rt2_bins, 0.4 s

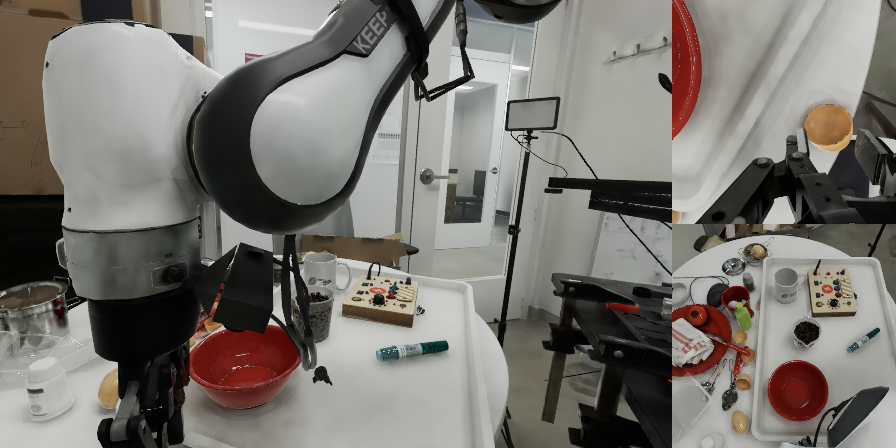R 586 319 74, -2 -2 -100, -56 83 -1, 36. Camera 350 484 336, 39 -90 -19, -91 -41 2

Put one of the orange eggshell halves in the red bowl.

0 128 128 128 127 127 128 144
